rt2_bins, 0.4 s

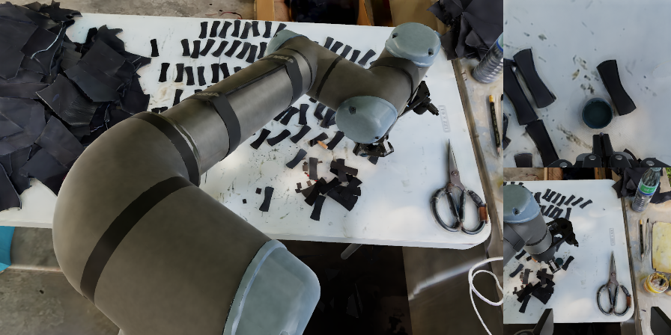R 380 -358 413, 49 0 -87, 0 -100 0, 88. L 555 -215 31, -4 0 -100, -83 -55 3, 5. Camera 147 1 753, 43 3 -90, 6 -100 0

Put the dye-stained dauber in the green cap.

0 128 128 128 128 128 128 0 135 119 126 128 128 128 254
